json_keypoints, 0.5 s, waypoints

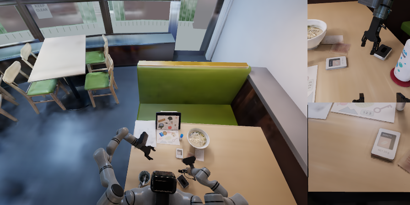R 272 -200 47, 32 17 -93, 30 -95 -8, 65. L 341 63 157, -16 -69 -71, -97 23 -1, 64. Camera -73 56 1288, 65 2 -76, 6 -100 2
{"right": {"points": [233.5, -220.8, 158.7, 259.0, -159.5, 50.1, 284.2, -240.3, 43.7]}, "left": {"points": [359.4, 145.8, 241.7, 299.6, 72.9, 156.4, 381.7, 53.7, 156.8]}}

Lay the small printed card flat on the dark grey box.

{"right": {"points": [357.1, -200.3, 151.8, 401.4, -143.7, 46.6, 395.8, -228.0, 33.6]}, "left": {"points": [359.4, 145.4, 241.8, 298.9, 72.8, 156.4, 382.3, 53.3, 156.9]}}
